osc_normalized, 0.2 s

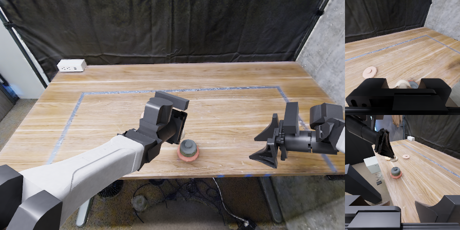R 327 -223 121, 44 76 -48, 87 -50 0, 74. L 401 27 128, 75 -43 -51, -49 -87 1, 23. Camera 15 49 626, 68 -2 -73, -4 -100 -1

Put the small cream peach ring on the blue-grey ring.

[0.000, 0.000, 0.000, 0.000, 0.000, 0.000, -1.00, -0.077, -0.057, -0.033, 0.007, 0.010, -0.049, 1.00]
